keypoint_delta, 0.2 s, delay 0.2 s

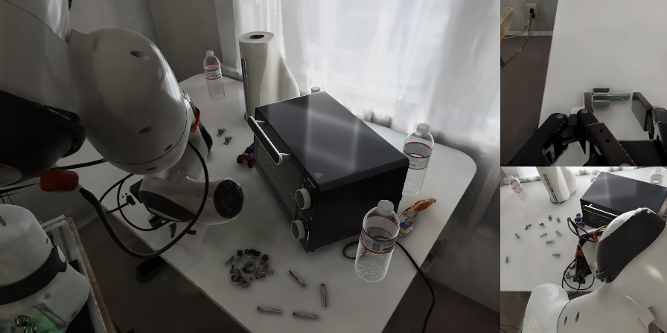R -280 617 620, -61 58 54, 66 0 75, 46. Camera 647, -5 62 78, 100 9 0

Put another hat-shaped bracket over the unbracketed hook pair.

R522457548522528488512523484
